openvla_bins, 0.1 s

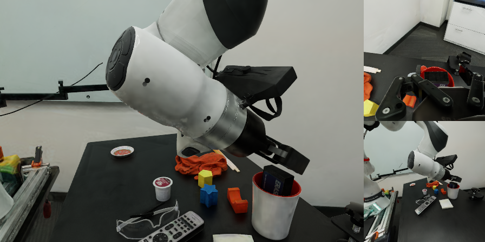R 193 71 388, 76 40 51, 44 25 -86, 77. Camera 346, 0 -96 -28

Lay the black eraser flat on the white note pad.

128 128 128 128 128 128 226
